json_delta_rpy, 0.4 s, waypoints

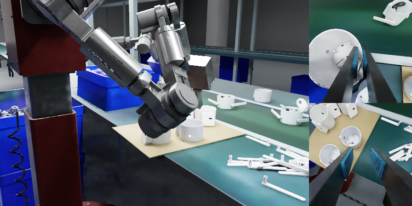R 379 -259 164, 44 24 -87, 42 -91 -4, 32. L 645 216 116, 60 13 -79, 14 -99 -5, 7. Camera -183 -924 389, 51 82 -25, 85 -53 0

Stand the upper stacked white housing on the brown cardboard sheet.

{"right": {"position": {"x": 0.0, "y": 0.2, "z": 0.0}}, "left": {"position": {"x": -0.3, "y": -20.8, "z": 57.3}, "rotation": {"roll": -1.1, "pitch": -2.2, "yaw": -3.1}, "grip": 0.00}}
